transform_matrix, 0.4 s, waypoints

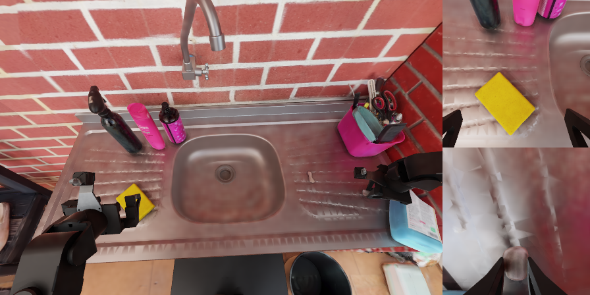R 390 -440 33, -4 4 -100, 95 -30 -4, 22. L 335 294 152, 67 4 -74, 7 -100 1, 99. Base. Camera 222 27 598, 51 2 -86, 1 -100 -1
right matrix: 0.302 0.953 -0.035 0.390 0.953 -0.301 0.038 -0.440 0.025 -0.045 -0.999 0.033; gripper: 0.022
left matrix: 0.739 0.073 0.670 0.335 0.059 -0.997 0.044 0.294 0.671 0.007 -0.741 0.152; gripper: 0.099
base: 0.000 0.000 0.000

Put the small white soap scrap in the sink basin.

right matrix: 0.301 0.953 -0.028 0.392 0.953 -0.301 0.026 -0.446 0.017 -0.034 -0.999 0.039; gripper: 0.011
left matrix: 0.739 0.073 0.670 0.335 0.059 -0.997 0.044 0.294 0.672 0.007 -0.741 0.152
